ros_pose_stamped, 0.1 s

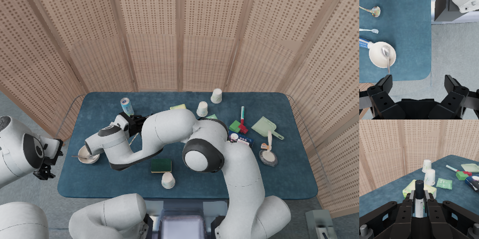R 472 180 231, 68 -63 -37, -67 -74 2, 14. L 187 518 310, 1 -1 -100, -100 1 -1, 85. Camera -98 -4 1145, 53 3 -85, 4 -100 -1
right_pose: {position: {x: 0.4724, y: 0.1803, z: 0.2308}, orientation: {x: 0.772, y: -0.294, z: 0.522, w: 0.211}}
right_gripper: {position: 0.0141}
left_pose: {position: {x: 0.1868, y: 0.5185, z: 0.3102}, orientation: {x: -0.705, y: 0.710, z: -0.004, w: 0.000}}
left_gripper: {position: 0.0849}

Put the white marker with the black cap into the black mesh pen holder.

right_pose: {position: {x: 0.4676, y: 0.1862, z: 0.1836}, orientation: {x: 0.772, y: -0.298, z: 0.523, w: 0.205}}
right_gripper: {position: 0.0001}
